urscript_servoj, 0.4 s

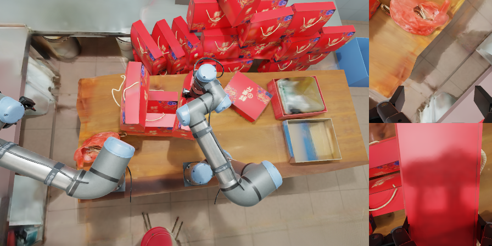R joints -62 -74 -94 -102 90 42, 387 -220 527, 1 0 -100, -27 -96 0, 70. L joints -28 -80 -82 -108 90 201, 305 568 575, 0 0 -100, -65 76 0, 88. Camera 13 -13 1515, 24 -15 -96, -6 -99 13
servoj([-1.0875, -1.2982, -1.6347, -1.7737, 1.5683, 0.7407]) # right
rq_move(51) # right
servoj([-0.4866, -1.4014, -1.4310, -1.8849, 1.5731, 3.5002]) # left
rq_move(0) # left

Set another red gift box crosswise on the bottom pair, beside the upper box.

servoj([-0.9127, -1.4740, -1.4834, -1.7527, 1.5739, 0.7823]) # right
rq_move(168) # right
servoj([-0.4866, -1.4005, -1.4323, -1.8844, 1.5731, 3.5008]) # left
